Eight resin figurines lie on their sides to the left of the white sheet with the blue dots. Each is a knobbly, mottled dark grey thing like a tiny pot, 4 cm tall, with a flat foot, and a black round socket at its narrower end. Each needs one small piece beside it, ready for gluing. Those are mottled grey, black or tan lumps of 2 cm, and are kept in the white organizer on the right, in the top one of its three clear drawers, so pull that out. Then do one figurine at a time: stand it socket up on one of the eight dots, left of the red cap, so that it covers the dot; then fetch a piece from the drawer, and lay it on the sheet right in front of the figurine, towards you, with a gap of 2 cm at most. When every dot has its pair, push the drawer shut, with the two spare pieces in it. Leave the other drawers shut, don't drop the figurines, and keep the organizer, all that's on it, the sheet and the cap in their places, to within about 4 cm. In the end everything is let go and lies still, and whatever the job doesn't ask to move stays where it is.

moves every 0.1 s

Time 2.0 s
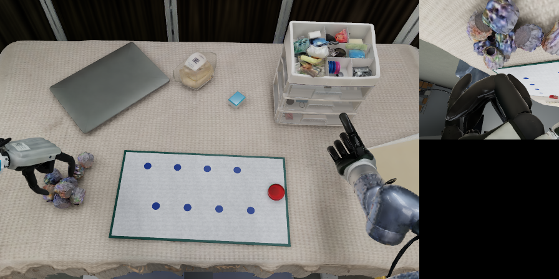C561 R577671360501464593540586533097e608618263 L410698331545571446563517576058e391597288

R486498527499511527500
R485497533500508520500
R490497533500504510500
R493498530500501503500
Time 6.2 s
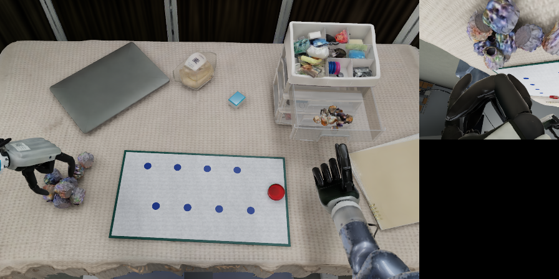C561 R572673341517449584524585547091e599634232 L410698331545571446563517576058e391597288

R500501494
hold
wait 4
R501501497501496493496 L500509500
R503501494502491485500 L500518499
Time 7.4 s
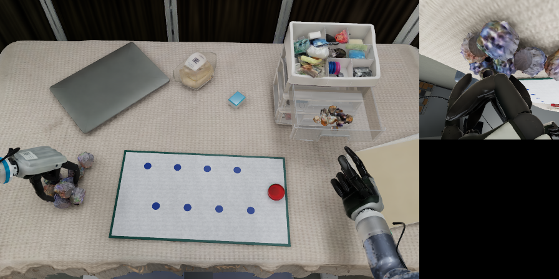C561 R574673337466449579548563561081e603625228 L410709330545571446563517575058e393608287

R512499493503481461490 L501505501500499499481
R512498495504481462493 L501502500499499499481
R513497497504480462490 L500500501500500500485
R512497497504480462493 L500500501500500500492
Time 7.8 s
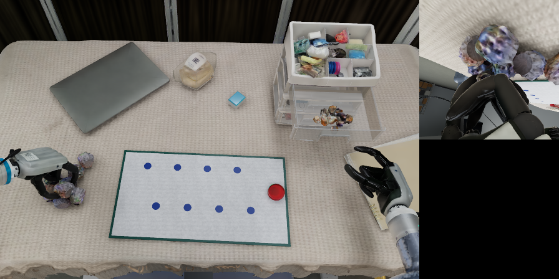C561 R578672335425476561554530578065e608615229 L410710330546571446563517576033e393609287

R513496498504480461490 L500500501500500500470
R512495500504481461493 L500500501500500500473
R513494501504481462490 L500490500500500500474
R512494501504480463493 L500479500500500500474
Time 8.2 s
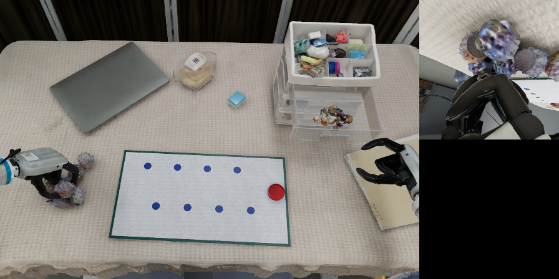C561 R583671334409521537538500593050e612604234 L411707330546570445563517575031e392607287

R513494502504480462500 L498468503
R512494502504480462500 L498464503
R511494502504481464500 L498478503
R511494502504482465500 L498493502
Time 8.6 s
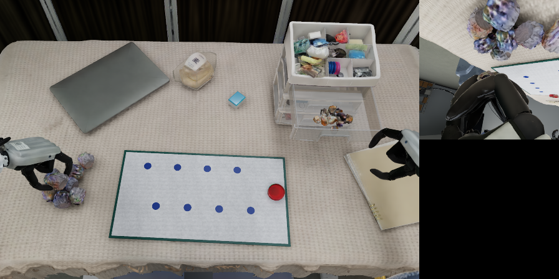C561 R587670334427566515505483598048e614593238 L410697331546571446563517576031e391596288

R508494502503484470500
R507494503502486474500
R505496502502490480500
R504496502502492486500
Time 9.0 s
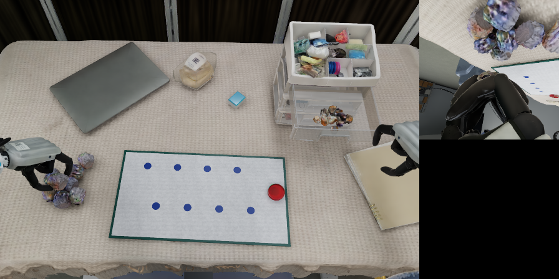C561 R590668335452587507481482597048e614587241 L410697330546570446563517576031e391596288

R502498501501496493500
R502499501500499497500
hold
hold
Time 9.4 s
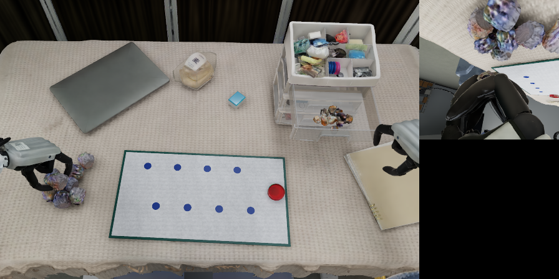C561 R591668335455589506478483596048e614585241 L410697330546571446563517576031e392595288

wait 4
R499492508500499498500 L514499503502502501490
R497484515499499495500 L527498506504503501490
R493484533499497489500 L542496511511508503490
R490490546498496486500 L547498512517512506490
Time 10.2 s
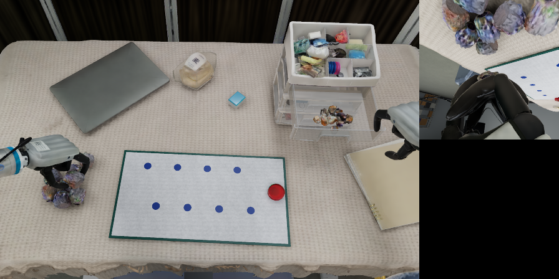C561 R591664344469595503473488596048e613583247 L422697332536579451570512570031e392592289

R485496555498495486500 L554498512520514505490
R483500557498495486500 L554498512521515505490
R486509550498496486500 L556499510521514504490
R489514543500496487500 L558500509521514504490
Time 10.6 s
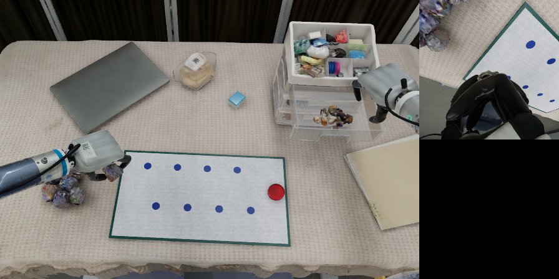C561 R587666365490600499465497594048e609581270 L445696338517595474585499552031e392595289

R492523524500497492500 L559500509520514504490
R494527511500497496500 L560500509520514505490
R498519502 L560500509520514506490
R499506501 L561501509519514506490
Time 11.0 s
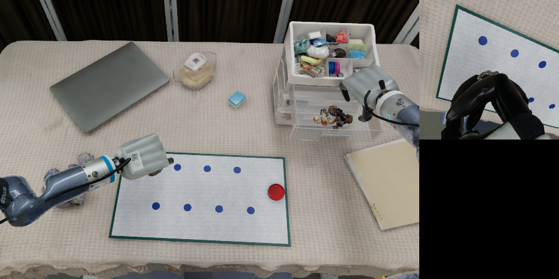C561 R585674369496600499462500593048e607586278 L468696342504600504595495530031e396606291

L561501509519515507490
L561500509520515508490
L559500509520515509490
L559501508519516509490
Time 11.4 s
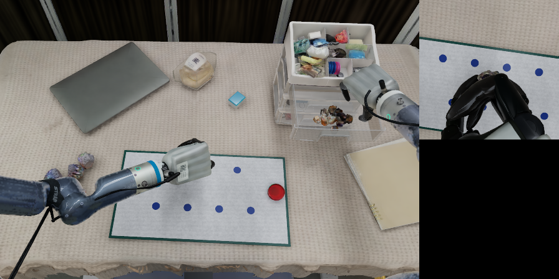C561 R585673369496600499462500593048e607586278 L492696346494593536600503507031e407617297

L557503508520516509490
L557504508521517509490
L551511506516515507490
L546517505513512506490
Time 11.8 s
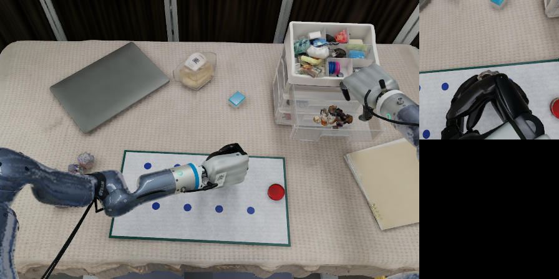C561 R585673369496600499462500593048e607586278 L512699351494579560598516488031e423625302

L529524501508507503490
L516528498503504500490
L505518498
L504504497
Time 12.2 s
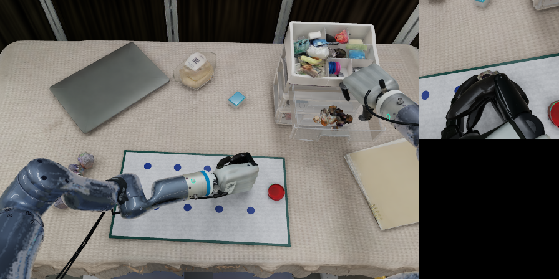C561 R585673369496600499462500593048e607586278 L518707351496576565597519484031e433631301

L503499499
L502500499
hold
hold
hold
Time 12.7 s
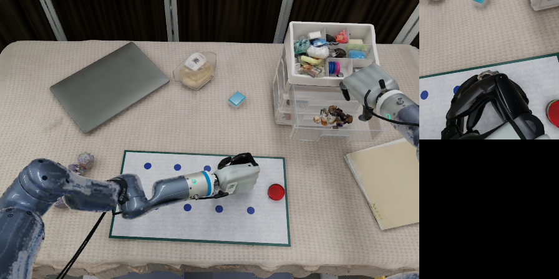C561 R585673369496600499462500593048e607586278 L518707350496576565597518484031e433631301

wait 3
R500509500 L500507500
R500517500 L500514500
R500522498 L500514498
R501522498 L502509497
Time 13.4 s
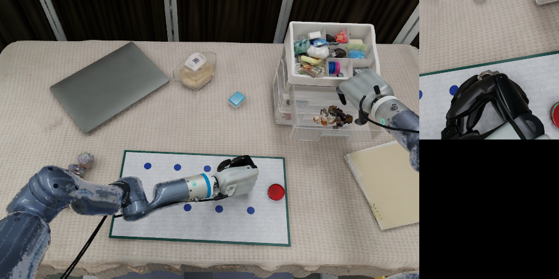C561 R585679370496600499462499592048e607591279 L518711351496576565597518485031e436633299

R501517498 L501504499500500501532
R501512498 L501502498499500501532
R502507499500501499477 L500500500499500500523
R502505499500501499477 L499499502500500500507
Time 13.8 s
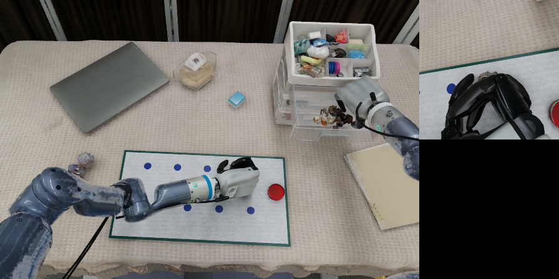C561 R585683369497600499463500593028e607595279 L519712350496577564597518484051e436633299

R500503500500501500484 L499487502
R500503500500500500493 L499476501
R501502500500500500494 L498467503
R501502499499500500495 L496465503
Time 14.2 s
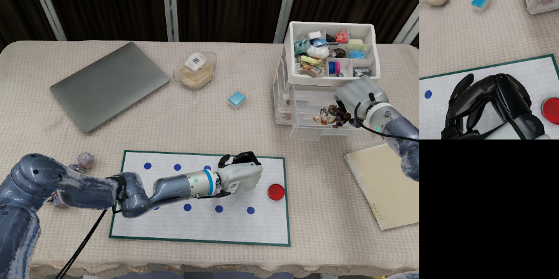C561 R585684370497600500463499593019e606595280 L519702350496576565597519483052e431628302

R501502498499500500486 L497479503
R501502498499500500486 L497494503
R501489498499500500486 L498502500
R501476498
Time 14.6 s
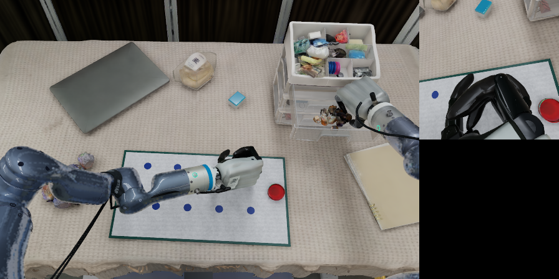C561 R585682369496600498463501593019e606592279 L519698350496576565597519484052e428625303

R501461502
R501457503
R501472502
R501489502
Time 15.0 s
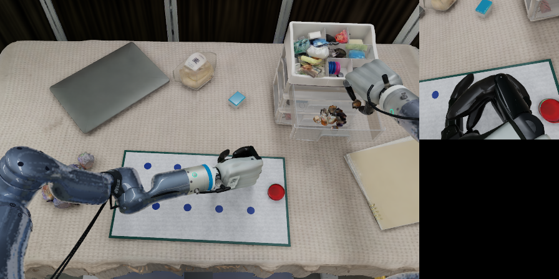C561 R585670369497600498463500593019e606581278 L519698350496576564597519484052e427625303

hold
hold
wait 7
R499487500 L488496499499497499500
R498474499501498500490 L476492498498493497500
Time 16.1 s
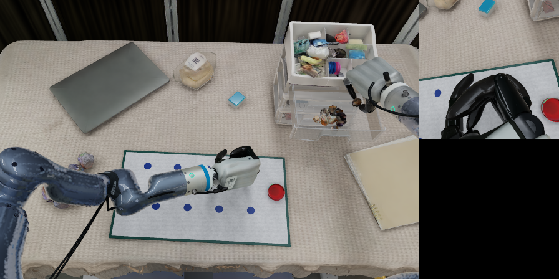C561 R585666369496600499462500593019e605579278 L516697350495577564598518487052e424626301

R484467493501494499490 L466494499495483494500
R472468485500491499490 L462498499493476491500
R455480478500489499490 L460502496490471488500
R447493475500488499490 L460501495491469487500
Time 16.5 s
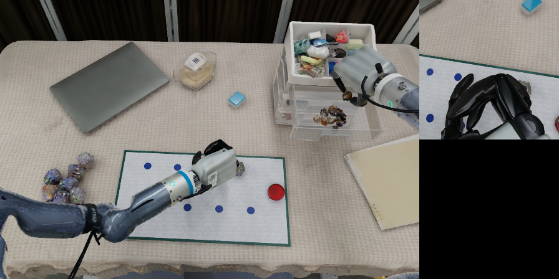C561 R571656363498600500450499587019e603569275 L499696350484582555598507519052e413635289

R443509472499487500490 L461501495492468485500
R444516474500487500490 L459501496494468485500
R445527474499487500490 L459500497496468486500
R447532475499487501490 L459500497497469488500
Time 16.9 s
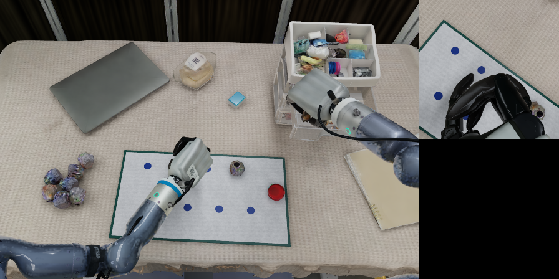C561 R549663354500600500435500576018e600573282 L482696349479589540579492560052e413646274

R450538475499487501490 L459500497497469488500e515517479
R451542476500487501490 L457499497498468488500e518514486
R453545477499487501490 L457499496498468489500
R455546478499487500490 L457500496497468490500
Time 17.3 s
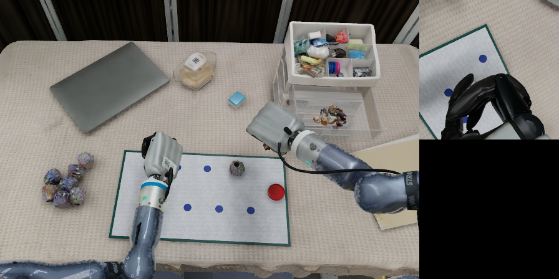C561 R531679345500600500422500563018e598590291 L464696348479594527543484589052e420651268

R462550481500487500490 L456500497497468491500
R467555483499487500490 L457500497497468491500e518492536
R480554488499490500490 L458498498498468491500e517489537
R488550491500492500490 L457498498497468491500
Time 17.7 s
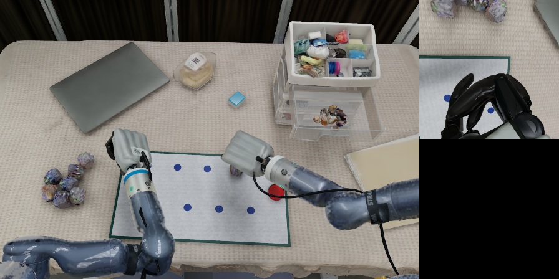C561 R520699341499600501413499550018e593608294 L445696346483598513496486599052e427650277

R496542495500496499490 L457498497497469491500
R498535496 L460500497497469490500
R498518497 L460501497497469489500
R499507497 L460501497498469488500e500487520
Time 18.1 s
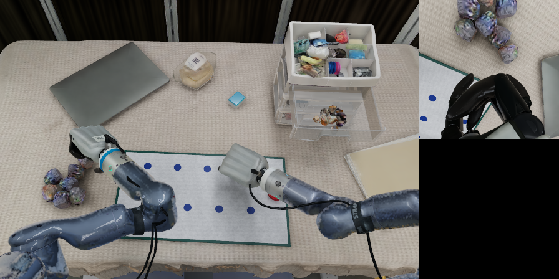C561 R519710340500600500412500547018e590618292 L427697345494600504451494587052e429648282

L461504497499475490500e491485519
L461504498500480493500
L472513498500488495500
L481520499500495498500
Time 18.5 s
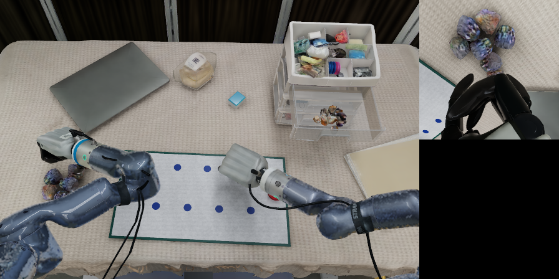C561 R519710340500600501412500547018e590618292 L413700344502600504431499572052e426645286

L492514500e495496503
L500505499e496495505
L501499502
hold
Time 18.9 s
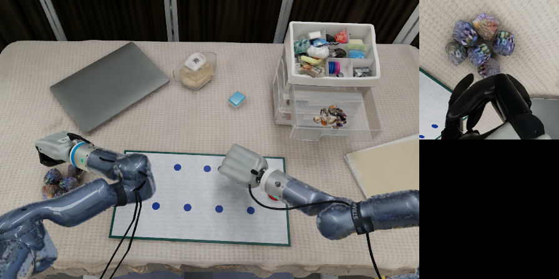C561 R519710340500600500412500547018e590618292 L412703344502600503430499572052e425644286

hold
L502499501
hold
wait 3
R501508500 L500510500
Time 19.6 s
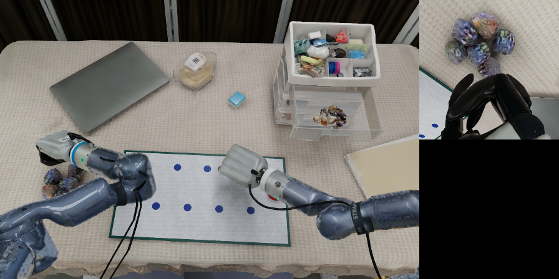C561 R519711340500600500412500547018e590618292 L412703344502600503431499572052e425644286

R501515500 L500519500
R500515499 L502524499
R499510499 L503523500e506498506
R499505500500500500525 L502518500e504495509
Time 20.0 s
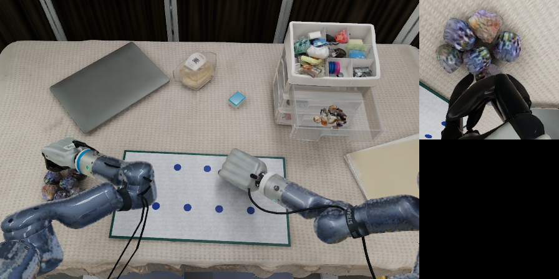C561 R519716340500600500412500547019e588622292 L412712344503600504430499572052e428644287

R500501500500500500525 L500511500
R500499500500500500514 L499505500499500500481
R500499500500500500505 L501503500500500499481
R500486501 L502502499500500499481
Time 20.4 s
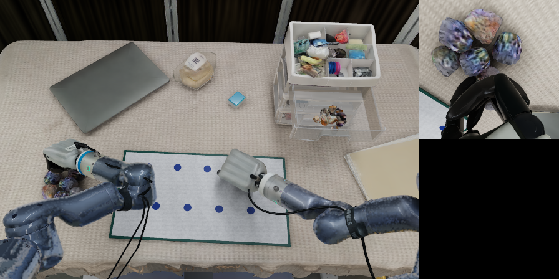C561 R519715339500600500412500547032e589621292 L412714345503600503431499572038e428643288

R500474501 L501501499500500500492e499493508
R500463502 L501501499500500500468e499492510
R501460501 L500501499499501500468
R500474501 L500491499500500500468
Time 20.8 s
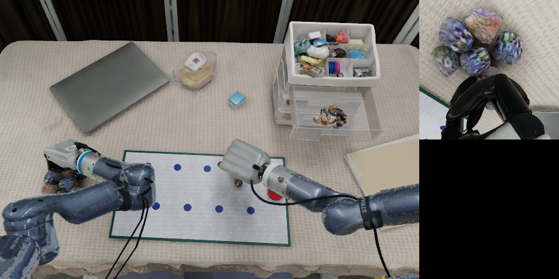C561 R519702339500600500412500547033e592612293 L412714344503600503431500572037e427642290

R500491501 L500480499
L497469501
L496465499e484478515
L497479499e490483513
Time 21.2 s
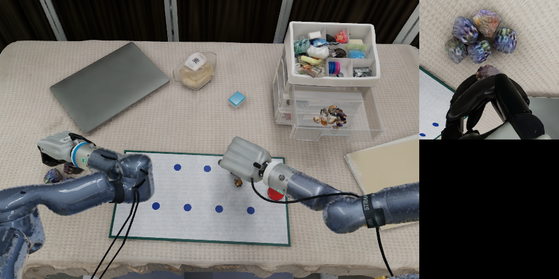C561 R519701340500600500412500548033e593610293 L413703345503600504431500572037e423638292

L497493499
L499500498
hold
hold
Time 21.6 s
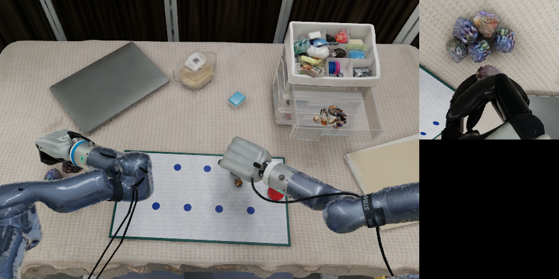C561 R519701340500600500412500547033e593610293 L412702344503600503431500572037e422636293

hold
hold
hold
hold
